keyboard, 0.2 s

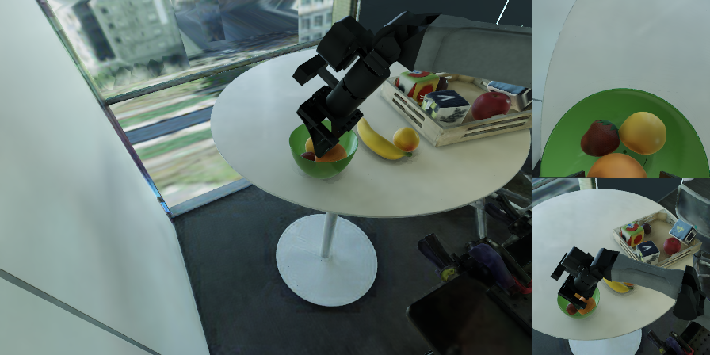R 105 379 456, -44 85 29, 61 5 79, 74. Camera 457, -7 72 69, 100 9 0

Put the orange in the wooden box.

> d1 r1
